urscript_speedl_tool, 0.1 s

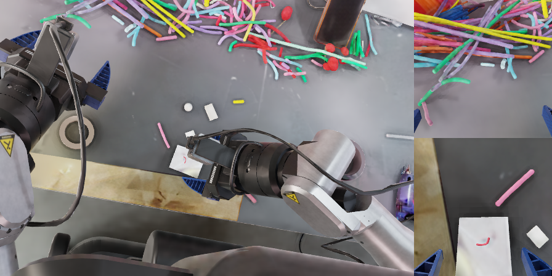R 202 819 89, -45 88 15, 32 0 95, 67. L -30 706 250, 37 58 72, 90 -4 -43, 102. Camera 855, 26 95 16, 96 -27 0

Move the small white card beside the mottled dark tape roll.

speedl(in_tool([-0.001, 0.003, 0.020, 0.00, 0.00, 0.00]), a=5) # right
rq_move(90) # right
speedl(in_tool([0.000, 0.000, 0.000, 0.00, 0.00, 0.00]), a=5) # left
rq_move(0) # left
